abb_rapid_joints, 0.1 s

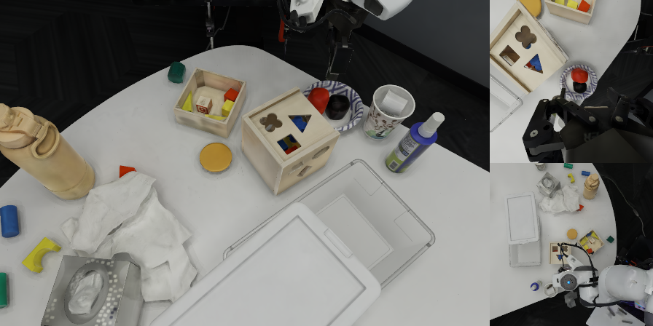R joints -9 20 24 -145 -28 161 -46, 419 155 177, -1 0 -100, -100 8 1, 88. Camera 919 -13 704, -45 0 -89, -2 100 0
MoveAbsJ [-9.1,20.2,24.2,-144.8,-27.8,161.3,-46.2], vmax, fine, tool0;
g_MoveTo 88.0;

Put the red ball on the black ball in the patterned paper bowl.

Stop;
